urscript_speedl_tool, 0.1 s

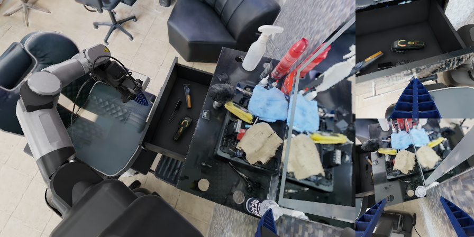R 225 414 -78, 32 80 50, 86 -3 -51, 102. L -149 808 365, 61 69 -40, -55 0 -84, 0. Camera 985, 0 94 34, 100 0 0

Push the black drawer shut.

speedl(in_tool([0.000, 0.000, 0.000, 0.00, 0.00, 0.00]), a=5) # right
rq_move(0) # right
speedl(in_tool([-0.023, -0.007, 0.052, 0.00, 0.00, 0.00]), a=5) # left
rq_move(255) # left
